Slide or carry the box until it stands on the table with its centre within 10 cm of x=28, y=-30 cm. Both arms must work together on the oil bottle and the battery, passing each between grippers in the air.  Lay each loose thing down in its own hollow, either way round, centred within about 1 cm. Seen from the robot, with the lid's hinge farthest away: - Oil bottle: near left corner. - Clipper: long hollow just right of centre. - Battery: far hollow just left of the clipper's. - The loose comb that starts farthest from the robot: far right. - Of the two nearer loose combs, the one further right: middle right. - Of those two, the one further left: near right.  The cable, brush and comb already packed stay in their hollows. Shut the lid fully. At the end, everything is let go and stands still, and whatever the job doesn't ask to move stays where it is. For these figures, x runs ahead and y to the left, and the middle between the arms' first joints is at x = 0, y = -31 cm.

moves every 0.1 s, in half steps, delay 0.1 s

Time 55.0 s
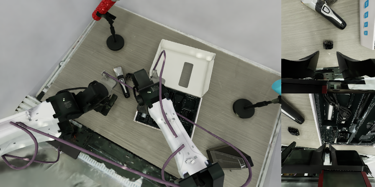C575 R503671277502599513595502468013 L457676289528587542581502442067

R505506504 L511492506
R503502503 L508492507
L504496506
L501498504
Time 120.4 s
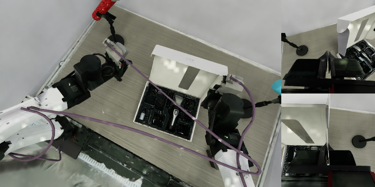C575 R570653294527547584595500470002 L489640323572529563566500425001

R482492460553500482500 L530486517495544513500
R482496460553500482500 L531484515496544511500
R482498460553500482500 L531484513496544511500
R484498467545502486500 L530488511496544511500
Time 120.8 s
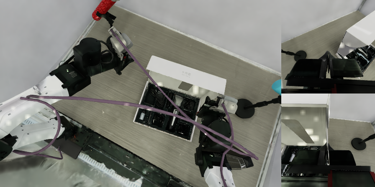C575 R568654288530520593595499469002 L493637325581534548551500414000

R486498474538502488500 L532492507496544511500
R490494486524500492535 L534494506499542510500
R492490493515500495535 L533496503499542508500
R494484500510500497527 L534500501499538508500
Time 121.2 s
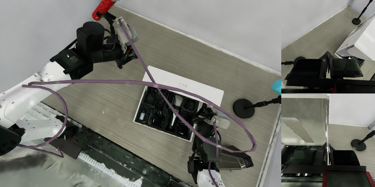C575 R566657284531505595595498469021 L497634326587538531534499406000

R494472504513500498500 L534500501498536506500
R494476504511498500500 L532502499498532506500
R492482504506498500500 L533504497499530504500
R488490485495498502500 L532508492501528503500
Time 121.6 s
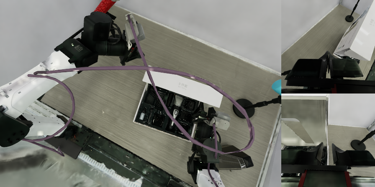C575 R566655284532502595595499468036 L502632325590541517519498402000

R482494466483498505500 L536508489501526503500
R477498443469500510500 L537508490502524501500
R477510426454502516500 L543506487502524501500
R482536426445502519500 L544508484502524501500
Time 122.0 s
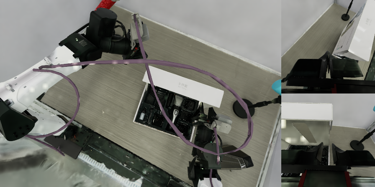C575 R563649279530504595595499470036 L505632324590542509510498401000

R487550434438502519500 L543508485502524501500
R517544451443504518500 L543508485503524499500
R542532460450504516500 L543508487503524499500
R562514469459502513500 L541508485503524499500
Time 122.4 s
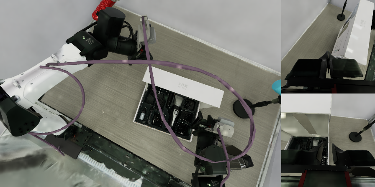C575 R562651272530523593595498470036 L510632322591542501502498400000

R571500474468500512500 L543508485503524499500
R562488481475494512500 L524508462502518501500
R555484488479490512500 L505510438501512503500
R532490494484488509500 L496512444501508504500
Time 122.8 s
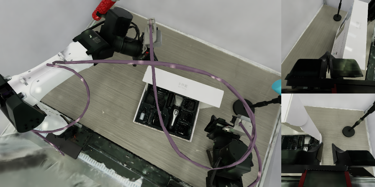C575 R576651267534539586593498464036 L515633318590542493493498400000

R532490494484488509500 L485510433502502505500
R534486493485488507500 L485502435504496506500
R533480497487490506500 L486510444504494508500
R538476494490494505500 L489514441504492508500
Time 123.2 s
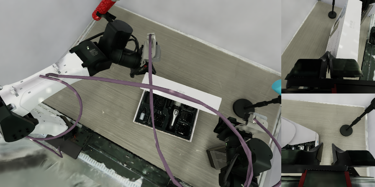C575 R582651266530546583594499466036 L513634308589545490490498400000

R532480494489492507500 L488522443504490508500
R523484495491492507500 L488530456501490509500
R516486497494494506500 L491532452502490507500
R501490498496494505500 L492532455504488506500
